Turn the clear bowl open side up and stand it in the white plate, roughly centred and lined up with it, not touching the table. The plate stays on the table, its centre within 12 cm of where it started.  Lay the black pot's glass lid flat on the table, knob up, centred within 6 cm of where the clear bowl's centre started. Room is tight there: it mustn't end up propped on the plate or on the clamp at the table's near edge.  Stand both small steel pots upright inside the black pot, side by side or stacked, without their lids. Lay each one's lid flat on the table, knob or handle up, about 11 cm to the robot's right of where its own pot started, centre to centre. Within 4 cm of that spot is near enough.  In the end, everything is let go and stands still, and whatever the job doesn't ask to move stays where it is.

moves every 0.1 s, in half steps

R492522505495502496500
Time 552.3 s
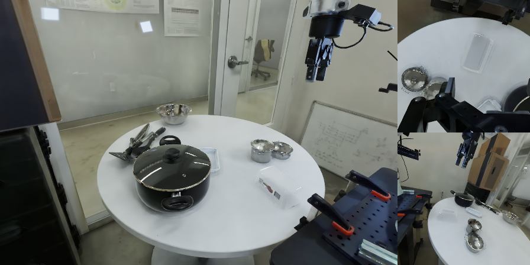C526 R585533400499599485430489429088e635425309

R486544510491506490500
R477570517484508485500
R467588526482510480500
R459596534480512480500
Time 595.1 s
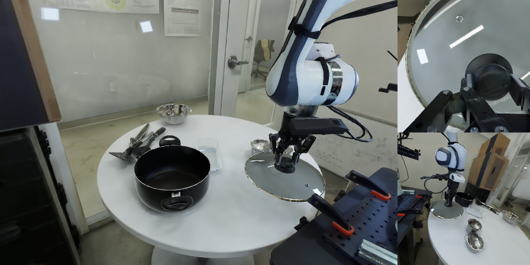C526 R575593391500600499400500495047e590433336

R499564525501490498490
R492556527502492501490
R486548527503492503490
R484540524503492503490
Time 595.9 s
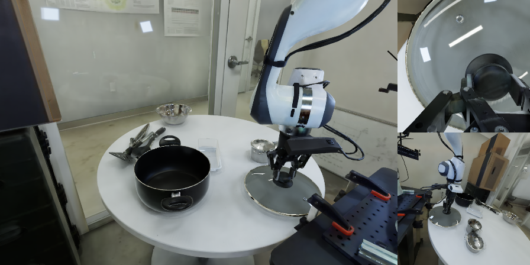C526 R576608392502600499400502493047e577444347

R487516523502494505490
R488514521502494505490
R488508521503494503490
R488502521503494503490
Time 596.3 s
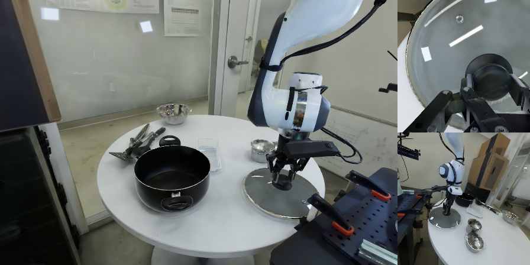C526 R576611392502600498400502493047e576447350

R486498520503494503490
R487494518503496503490
R487494518503496503490
R489492517503496503490e516494515
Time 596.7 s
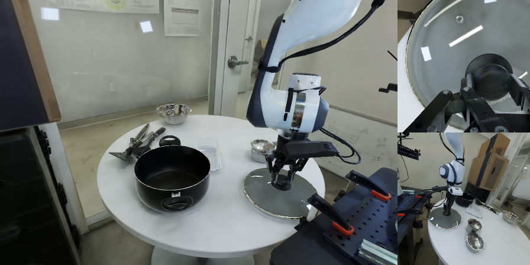C526 R575612393502600499400502492047e576447350

R490494515503496503490e516494515
R494494511
R498494506
R499494502
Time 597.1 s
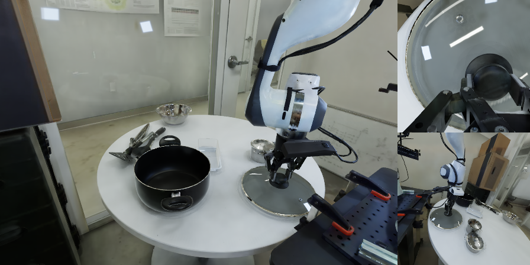C526 R575612395501600500400501491047e577447352

R497494497
R496494494
R496494494
R500494496
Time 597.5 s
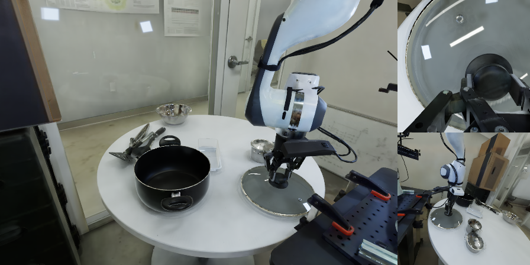C526 R574611395501600500400501490047e577447352

R501494496
R503496497
R498502495
R491508496
